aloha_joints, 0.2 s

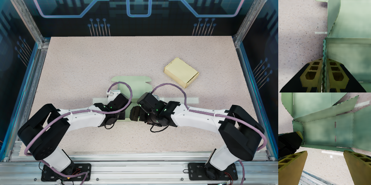R joints 53 90 50 -21 4 59, 227 -17 61, 34 36 -87, -3 -92 -39, 85. L joints -46 93 43 -14 -24 -40, 281 113 29, 57 0 -82, 0 -100 -1, 6. Camera -163 7 951, 50 -1 -86, -1 -100 0
[-0.797, 1.615, 0.745, -0.252, -0.420, -0.693, 0.07, 0.932, 1.573, 0.879, -0.361, 0.074, 1.023, 0.92]

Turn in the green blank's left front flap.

[-0.797, 1.615, 0.745, -0.252, -0.420, -0.693, 0.05, 0.821, 1.677, 0.981, -0.428, -0.082, 0.904, 0.86]
